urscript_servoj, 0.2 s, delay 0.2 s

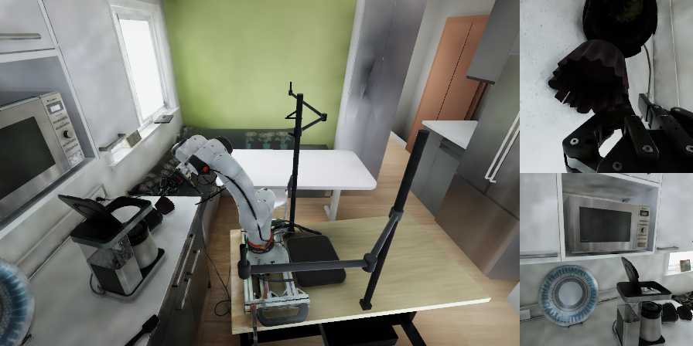R joints -27 38 -33 -97 80 98 -20, 558 -401 108, 67 51 -54, 62 1 79, 19. Camera 79 891 976, -8 -86 -50, -100 9 0
servoj([-0.4626, 0.6581, -0.5681, -1.6986, 1.4013, 1.7168, -0.3419])
rq_move(199)

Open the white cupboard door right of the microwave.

servoj([-0.4368, 0.4402, -0.6155, -1.8855, 1.4564, 1.8288, -0.3849])
rq_move(198)
